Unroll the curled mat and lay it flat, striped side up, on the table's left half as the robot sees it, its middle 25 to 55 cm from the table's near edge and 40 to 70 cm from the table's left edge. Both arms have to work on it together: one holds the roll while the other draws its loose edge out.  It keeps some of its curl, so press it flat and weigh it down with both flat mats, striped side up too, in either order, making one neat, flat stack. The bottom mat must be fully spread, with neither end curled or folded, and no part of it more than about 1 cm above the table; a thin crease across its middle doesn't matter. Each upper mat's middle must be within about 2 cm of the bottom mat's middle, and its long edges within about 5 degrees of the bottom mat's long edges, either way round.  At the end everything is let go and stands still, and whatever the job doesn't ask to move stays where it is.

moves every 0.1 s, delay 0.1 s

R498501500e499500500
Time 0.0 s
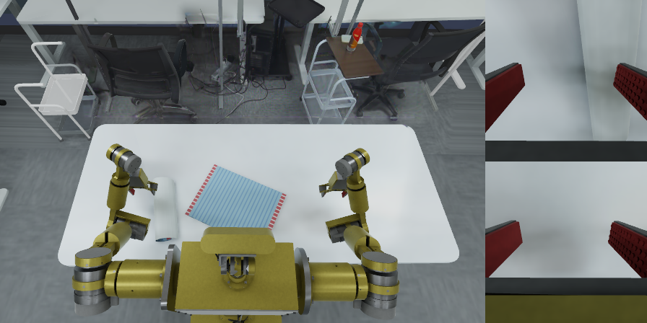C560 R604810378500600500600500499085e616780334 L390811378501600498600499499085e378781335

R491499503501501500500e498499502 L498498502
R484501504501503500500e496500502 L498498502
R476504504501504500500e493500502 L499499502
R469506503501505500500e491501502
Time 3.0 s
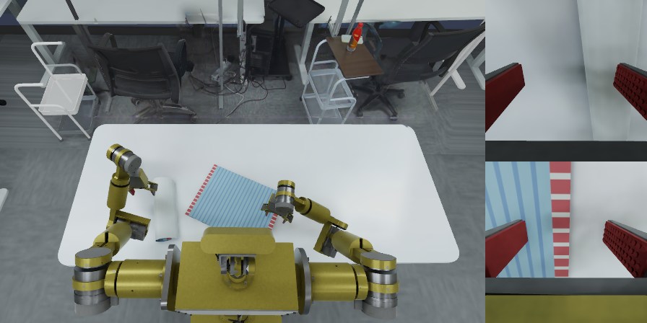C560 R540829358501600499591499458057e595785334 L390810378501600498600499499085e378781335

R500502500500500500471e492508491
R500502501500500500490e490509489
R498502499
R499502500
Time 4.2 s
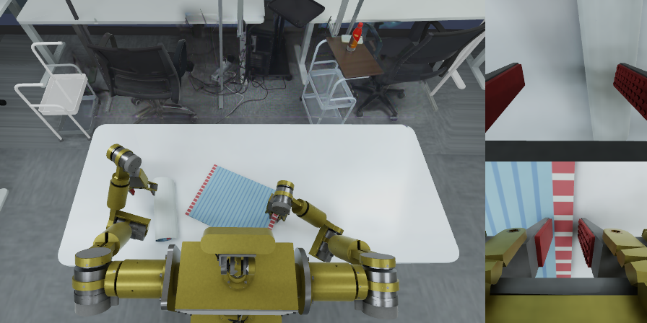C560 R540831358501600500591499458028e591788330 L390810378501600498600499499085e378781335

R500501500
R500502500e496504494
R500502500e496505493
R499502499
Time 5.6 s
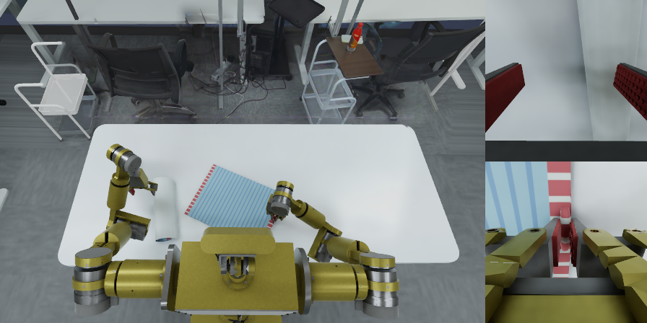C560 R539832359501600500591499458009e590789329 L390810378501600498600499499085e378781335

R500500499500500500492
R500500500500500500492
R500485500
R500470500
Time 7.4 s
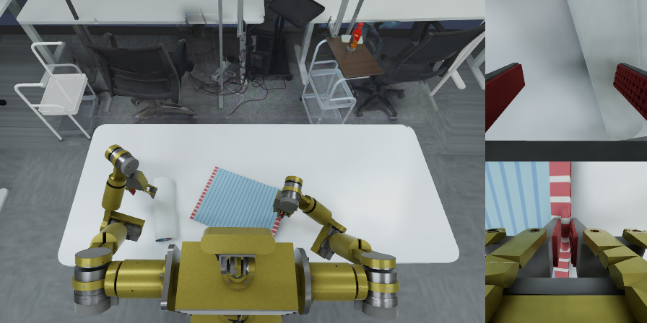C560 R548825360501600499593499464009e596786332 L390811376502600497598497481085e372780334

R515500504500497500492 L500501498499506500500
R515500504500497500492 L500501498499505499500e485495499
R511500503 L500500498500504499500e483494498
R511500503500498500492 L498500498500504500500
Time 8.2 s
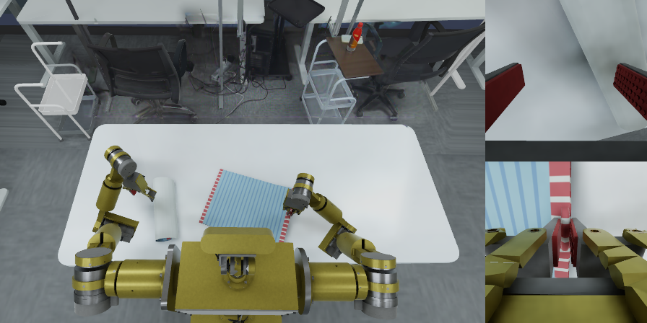C560 R558825363500600500596500472009e605786332 L391812374504600495594495466085e366778333

R515500504500498500492 L498500498500505500500
R514500504500497499492 L499500498500505500500
R512500503 L500501498500504500500
R512500503500498500492 L500501498499504500500e488494499
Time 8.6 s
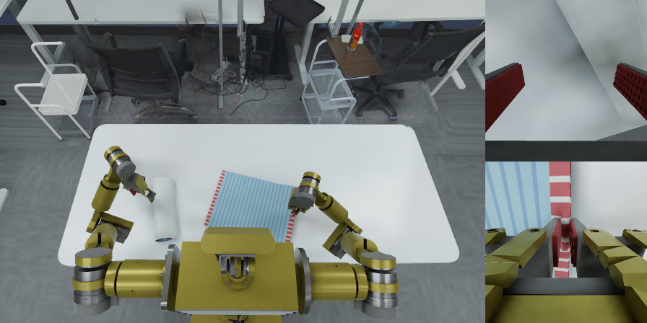C560 R564825364501600500597499475009e611785332 L390812374503600495592495460085e361776332

R514500504500497500492e517495500 L500500498499505499500e486492499
R515501504500497500492e518495500 L498500498500505500500
R515500504500497500492 L499501499500504500500
R514500504 L500501498499505500500
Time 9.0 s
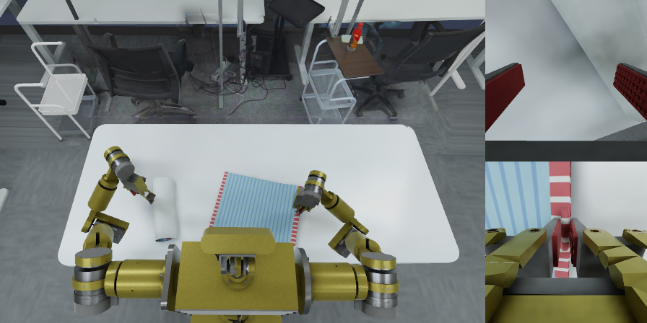C560 R570825366500600500598499479009e617784332 L390812373504600494589494454085e357774332

R514500504500498500492 L500500498499505500500e490494499
R514501504500497500492 L500501498500504500500e489493498
R513501503 L498501498500504500500
R513500503500498500492 L499500498500504499500
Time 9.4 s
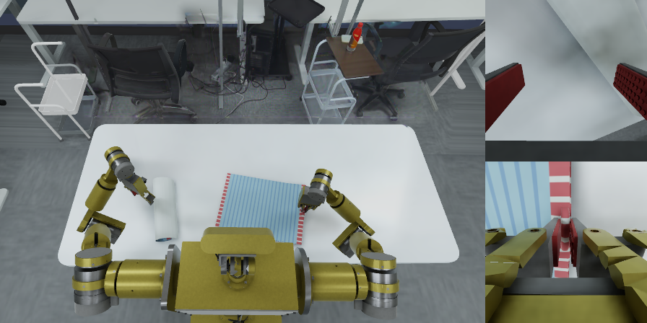C560 R575825368500600500598500483009e622782331 L390812372503600493585493448085e355773331

R513500504500497500492 L500500498500505499500
R514501504500497499492 L500501498499505500500
R515501504500497499492 L500501498499505500500
R514501504 L500501498500505500500
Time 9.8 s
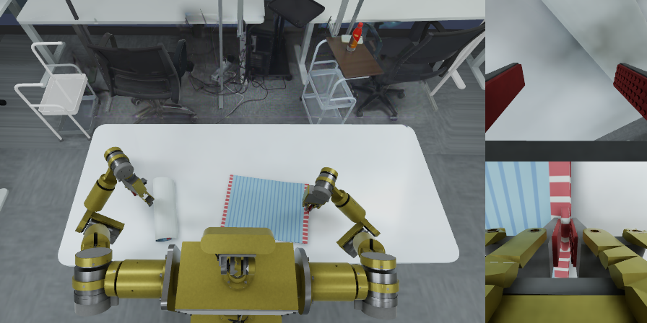C560 R581826369501600500599499488009e626781330 L390813371504600492581492442085e354772331

R514501504500498500492 L499501498500505500500e492495499
R514501504500497500492 L500501498499505499500e492495499
R511501503 L499500498499503500500
R511502502500498500492 L500500498500504500500
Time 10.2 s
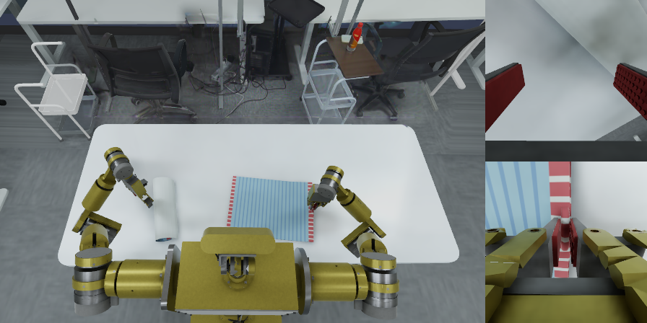C560 R586826371501600500600499491009e631780329 L391813370504600491577491437085e352771331

R513502503 L500501498500506499500
R514503503500498500492 L500501497499507499500
R514503504500497500492 L500501497499507500500
R514503503500497500492 L500501498500506500500
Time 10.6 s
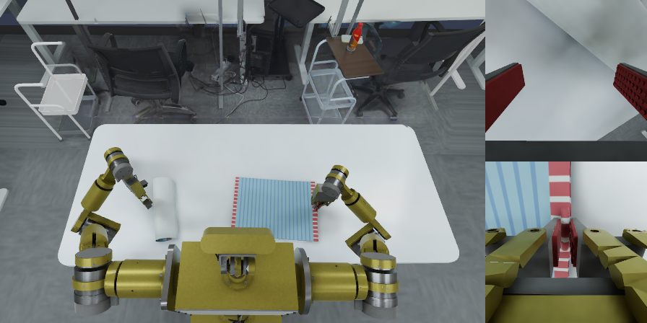C560 R591827372500600500600500495009e635779327 L390813369504599490570490430085e351770331

R511502502 L500501498500505500500
R510504502500498500492 L500501497499507499500
R511506503 L500501496499510499500
R513506503500498499492 L499501495499511499500
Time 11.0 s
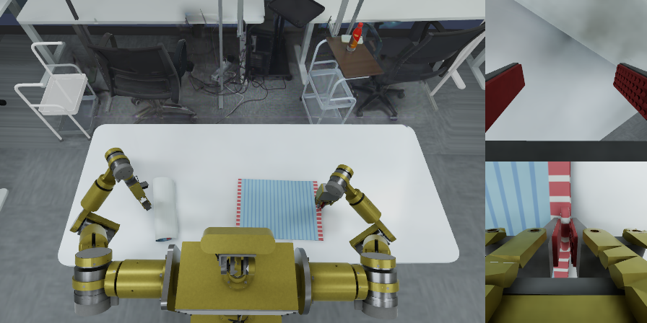C560 R596829373500600500600500498009e638778325 L390814368504599489562489422085e350770330

R509504502 L499501497499507500500
R504504501 L500502496499510500500
R501505500 L501502494499516499500
R500503500500499500514 L500502493499518498500
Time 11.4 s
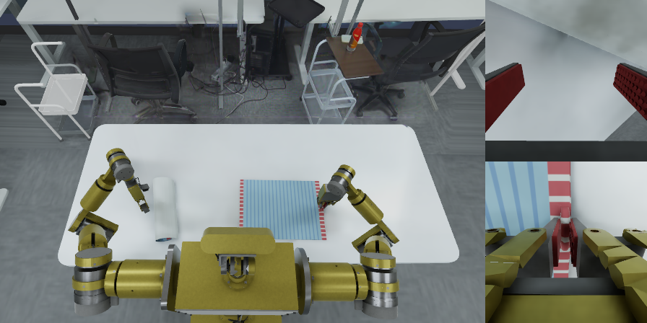C560 R598831374501600500600499499009e640777324 L390814366503599486546487412085e349769330

R500500500500499500510 L500503492499518498500
R500496500500500500508 L500503492498518499500
R500494500e496502502 L500502493498518499500
R500490500e495500504 L500501496499509499500
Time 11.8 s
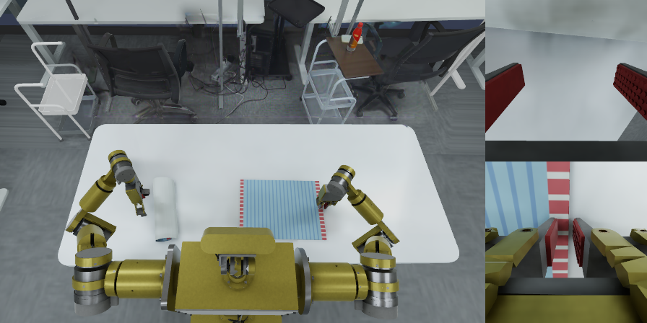C560 R599830373502600499600498499017e640777324 L391815363501599484520484403085e348768330

R499487500
R499486501
R499485501
R500488501
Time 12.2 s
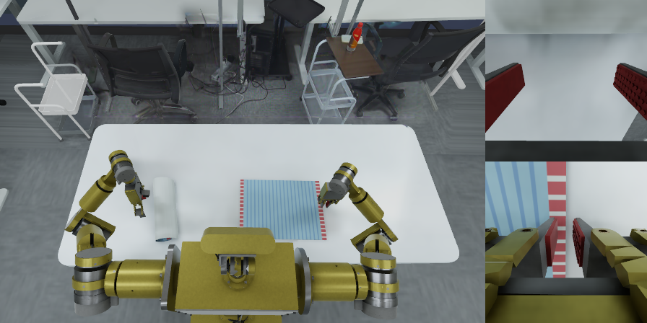C560 R599824373501600500600499499017e639776326 L390815363501599483518483403085e348768330

R498489501500502501514
R496488501500504500514
R495486501500504500512
R495486501500503500500
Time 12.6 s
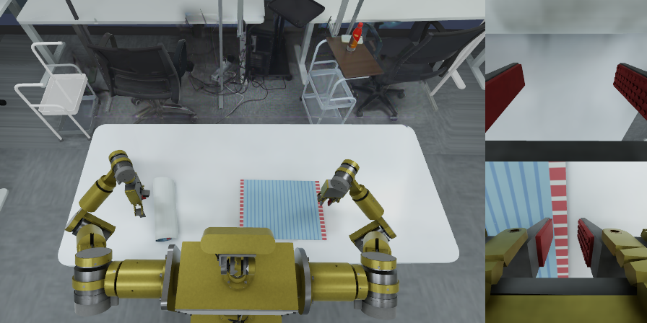C560 R598819373501600499600499494029e637775329 L390815363501599483518483403085e348768330

R495486502500504500500
R495487502500504500500
R496487501501503500500
R496488501501503501500
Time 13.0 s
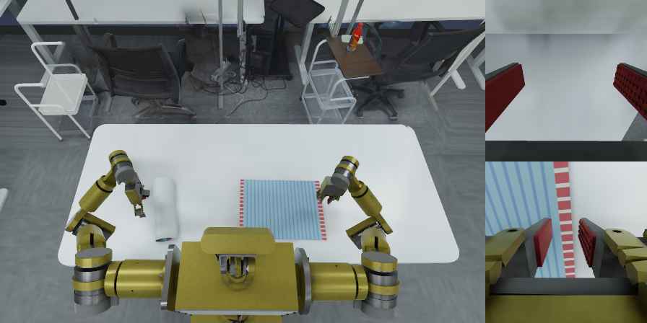C560 R596814374502600499599498489029e634773333 L390815363501599483518483403085e348768330

R497493501
R497494501500502500500 Le496496500
R496493500500503500500 Le496495500
R495493501500503500500
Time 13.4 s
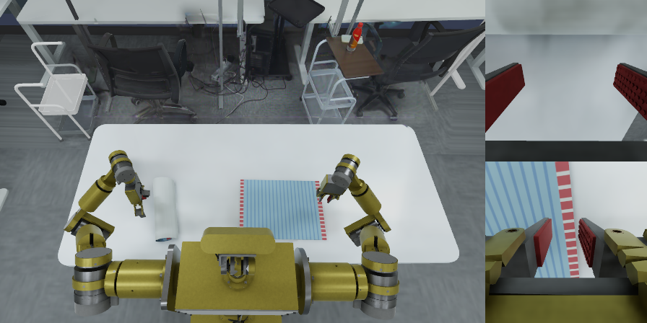C560 R595811374501600500599499485029e633772335 L391816363501599483518483403085e347767330

R496494501e503491506
R496494501500502500500e506490505
R498494501
R497495500500502500500
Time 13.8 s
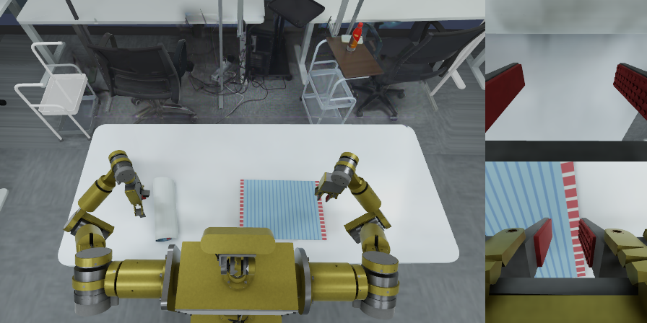C560 R592808375500600500598500482029e633770337 L390816362501599483518483403085e347767330

R497496500
R498496501500501500500e504493503
R498496501500502500500e506491503
R500497500
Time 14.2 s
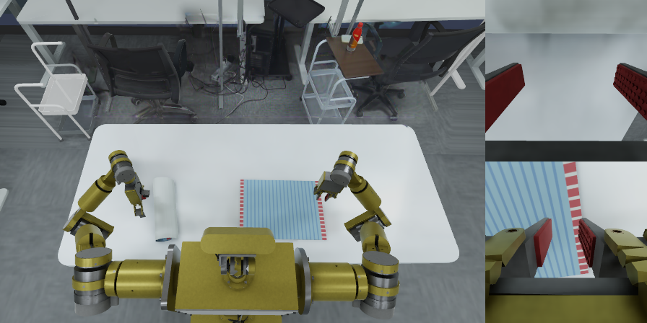C560 R591806375500600500598500479029e633768338 L390816362501599483518483403085e347767330

R499497500
R499497500500501500500
R498498500
R498498501e506493502
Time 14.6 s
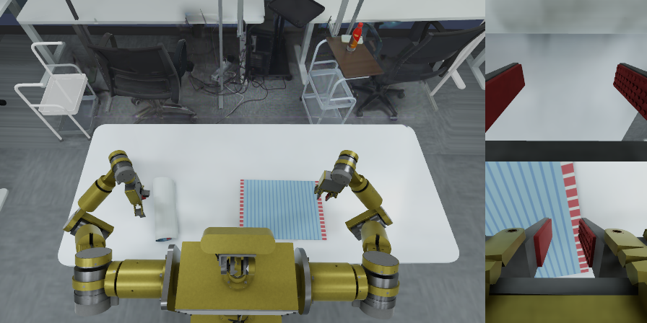C560 R591805375501600500597499478029e633766339 L390816362501599483518483403085e346767330

R499498501500501500500e507492502
R501498500 Le496495500
R499498500 Le495495500
R498498500500501500500
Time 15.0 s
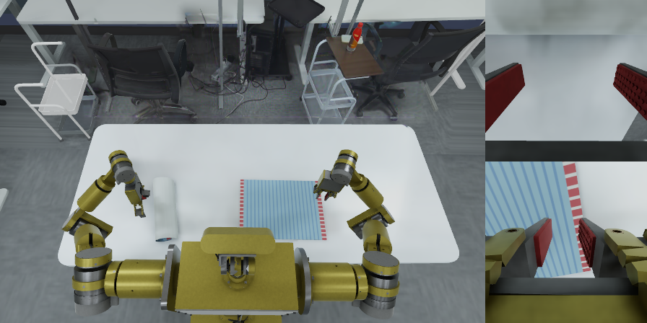C560 R590804375500600500597500477029e634765340 L391816363502599483518483403085e346766330

R499498500
R499498500e504494502
R499498501500501500500e505493502
R500497501
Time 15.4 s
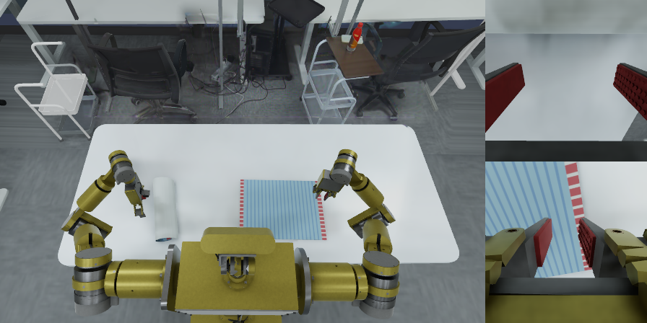C560 R590804375500600500597500476029e635764340 L390816362501599483518483403085e346766330

R499498500
hold
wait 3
L500506500
L500512500
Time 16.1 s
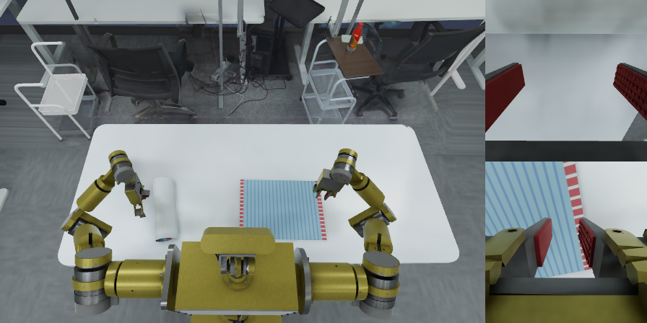C560 R590803375500600500597500475029e635763340 L391816363502599484518484403085e345766329

L500514499
L500514499
L500515499
L499515499
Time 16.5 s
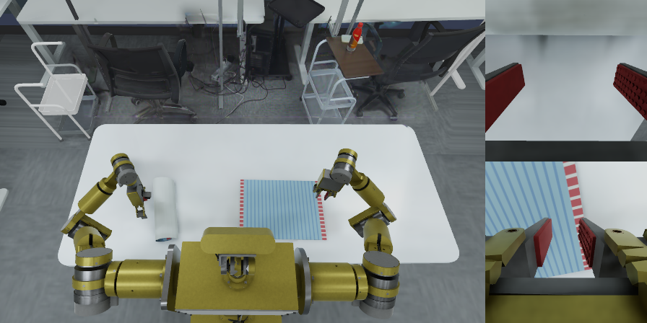C560 R590803375500600500597500475029e635763341 L391822363502599484519484403085e345768327

L500514498
Re505496500 L503513499
Re505495500 L506512501500501501500
L508512501
